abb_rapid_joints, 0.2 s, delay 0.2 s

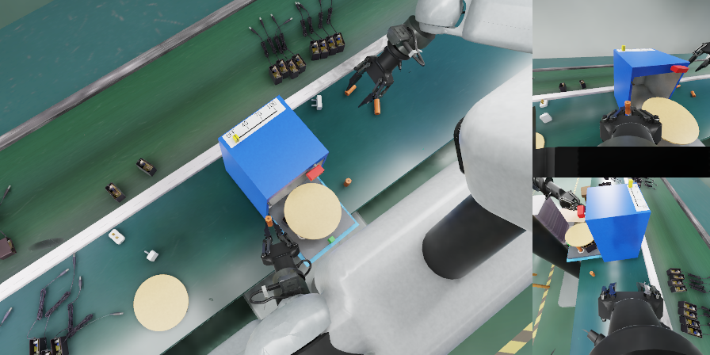R joints -144 -8 91 103 35 -12 -58, 382 -274 193, 3 50 -87, 100 -9 -1, 58. L joints 52 -22 65 -135 -38 -10 -63, 238 112 160, 80 -28 -53, -29 -95 7, 15. Camera 89 247 1242, 22 -18 -96, -58 -81 1
T_ROB_R: MoveAbsJ [-144.0,-7.9,90.5,102.9,34.9,-12.2,-57.6], vmax, fine, tool0;
T_ROB_R: g_MoveTo 57.5;
T_ROB_L: MoveAbsJ [51.5,-22.5,64.6,-135.2,-37.7,-10.2,-63.0], vmax, fine, tool0;
T_ROB_L: g_MoveTo 15.4;

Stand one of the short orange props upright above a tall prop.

T_ROB_R: MoveAbsJ [-143.3,-24.1,89.7,95.6,32.3,-28.0,-61.1], vmax, fine, tool0;
T_ROB_R: g_MoveTo 57.7;
T_ROB_L: MoveAbsJ [50.9,-22.4,66.4,-132.9,-27.1,-10.9,-57.6], vmax, fine, tool0;
T_ROB_L: g_MoveTo 0.4;
